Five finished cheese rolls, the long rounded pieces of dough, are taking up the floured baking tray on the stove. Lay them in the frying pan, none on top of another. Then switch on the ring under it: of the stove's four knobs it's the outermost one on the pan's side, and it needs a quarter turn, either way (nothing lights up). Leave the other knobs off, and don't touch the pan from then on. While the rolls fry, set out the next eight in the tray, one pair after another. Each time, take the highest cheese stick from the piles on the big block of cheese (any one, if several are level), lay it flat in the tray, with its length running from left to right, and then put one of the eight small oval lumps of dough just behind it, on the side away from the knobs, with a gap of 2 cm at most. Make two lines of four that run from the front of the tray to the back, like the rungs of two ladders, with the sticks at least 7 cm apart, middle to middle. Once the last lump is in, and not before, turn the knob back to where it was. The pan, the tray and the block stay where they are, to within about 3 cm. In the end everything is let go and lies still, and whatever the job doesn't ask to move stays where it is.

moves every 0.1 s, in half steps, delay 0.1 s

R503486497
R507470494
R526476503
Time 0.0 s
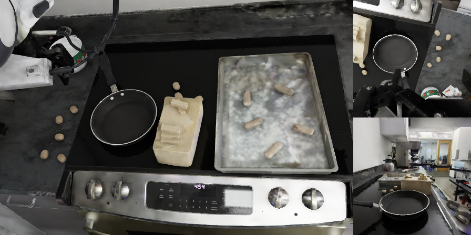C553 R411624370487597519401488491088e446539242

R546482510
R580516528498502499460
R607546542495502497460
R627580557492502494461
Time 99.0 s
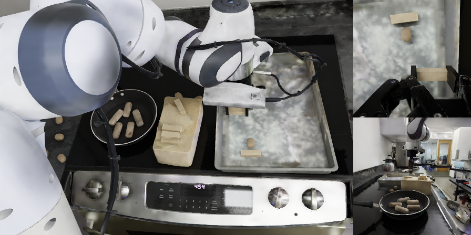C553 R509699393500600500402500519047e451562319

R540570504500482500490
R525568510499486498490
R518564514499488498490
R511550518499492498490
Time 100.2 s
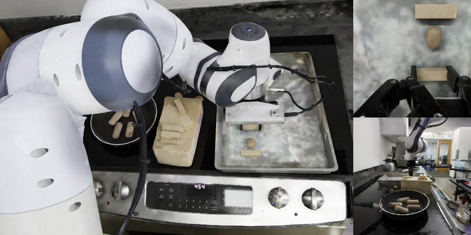C553 R515715393500600499400500510047e457573327

hold
hold
hold
hold
R499498496
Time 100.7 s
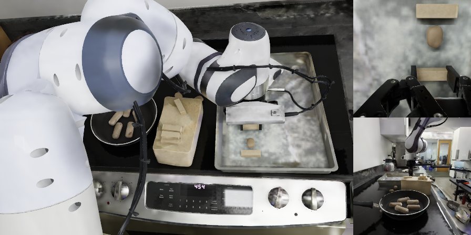C553 R515715393500600499400500509047e457573327

R499498496
hold
hold
R498496499
R498496501
R498496501
R498496501
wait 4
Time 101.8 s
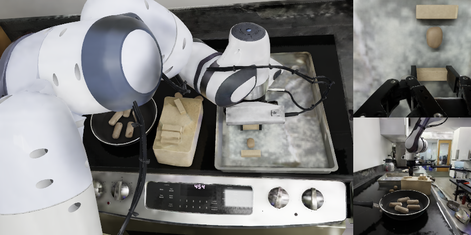C553 R515715393500600499400500509047e457573327

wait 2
R500500500500500500514
R500500500500500500513
R500482500500500500513
R500464500500500500508
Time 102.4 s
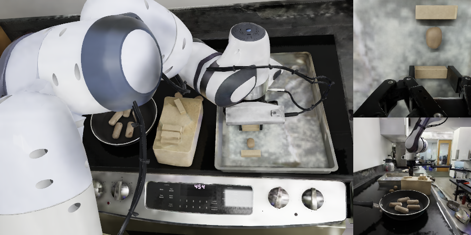C553 R515715393500600499400500509056e457572327

R487422499500500500486
R474386495498500501486
R432366487496500501489
R393360481
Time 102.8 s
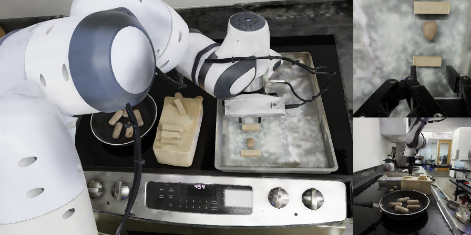C553 R513703396500600502400500508046e454565321

R353384477494502500500
R329410472494504500500
R319440468494504500500
R321460465493506498500
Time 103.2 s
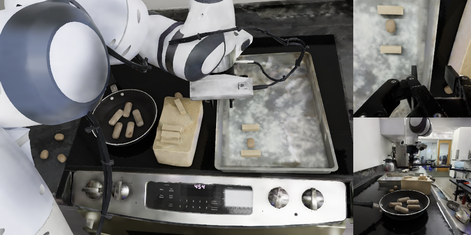C553 R493688396499600502400498506046e447555311

R328476468495506495500
R332484475495506495500
R335492480498506494500e472478458
R337498486498506494500e471486469
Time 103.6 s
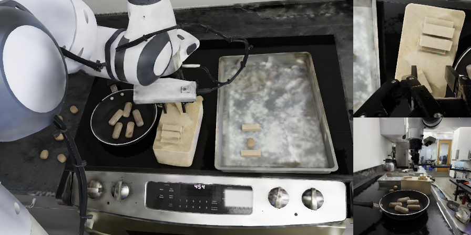C553 R460685392497600499400497506046e439548301

R338506490500506494500
R338510492500506494500
R337514494500506494500
R337518496500506492500
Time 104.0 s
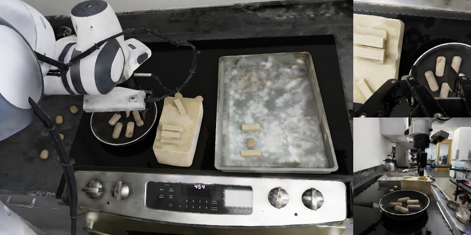C553 R435685390497600499400497506046e435547298

R338522498500506492500
R338526506502506491500
R338530515502506491500
R335536519501506489500
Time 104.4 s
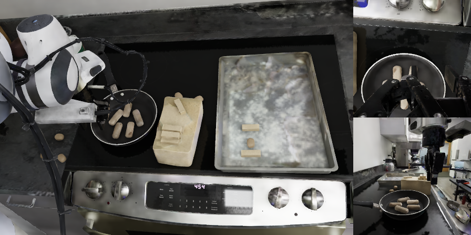C553 R404687386496600499400496505046e427549296

R334544522501508489500
R332552522501508489500
R347564523499508490500e413572544
R361570523499508490500e415578548
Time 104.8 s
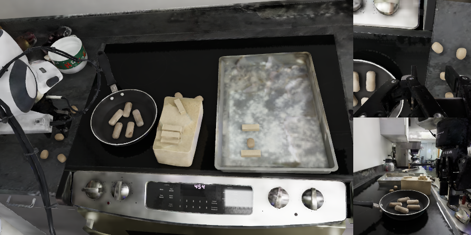C553 R378691385496600500400496505046e417554299

R395574524497506490500
R420574528499506490500
R446578529499506490500
R458582528500506492500
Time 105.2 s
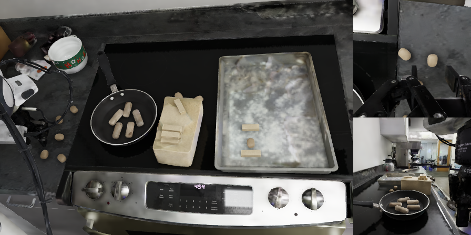C553 R363699385496600499400496506046e409561303

R472580528500506492500
R481578528500506494500
R487564528500506494500
R490552525501508496500
